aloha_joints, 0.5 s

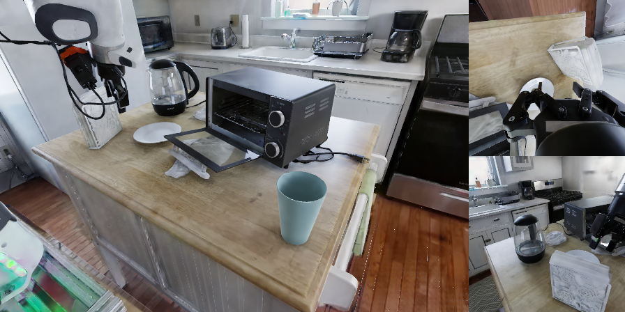R joints 8 -11 5 -151 43 147 -4, 440 152 157, 14 40 -90, 27 86 43, 77. Camera -9 -562 415, 72 45 -53, 51 -86 -4
[0.146, -0.192, 0.081, -2.642, 0.748, 2.559, -0.065, 0.88]

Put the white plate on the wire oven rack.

[0.217, -0.174, -0.080, -2.784, 1.685, 2.698, -0.809, 0.62]
